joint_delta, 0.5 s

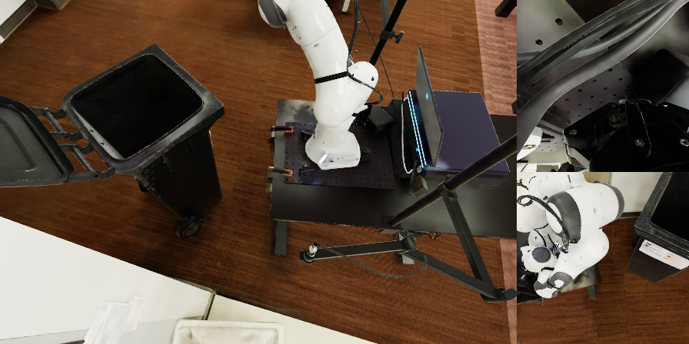R joints -37 46 -40 -161 143 181 2, -199 -151 42, -53 13 -84, -55 -80 22, 0. Camera 239 612 1058, 2 -44 -90, -100 -7 1

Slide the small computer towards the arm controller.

R599575421488552369482500
